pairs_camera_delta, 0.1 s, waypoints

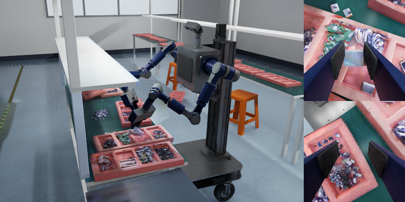R -106 88 1976, 42 89 19, -27 32 -91, 50. L -109 159 1750, -38 63 68, 73 -24 64, 31. Camera 857, 0 -94 -34

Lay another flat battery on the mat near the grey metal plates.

R: position x=+7 y=-1 z=+4 rotation rx=+0.3 ry=-2.5 rz=-0.3 grip=+1 | L: position x=-10 y=-4 z=+10 rotation rx=+0.2 ry=+1.3 rz=+0.4 grip=-19
